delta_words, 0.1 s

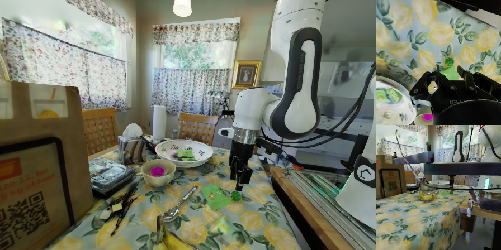R 203 303 439, -1 100 1, 1 1 -100, 60. Camera 370, 2 21 98, 100 -8 0

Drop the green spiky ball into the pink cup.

R right 8 down 2 near 11 tipaway 0 close 1
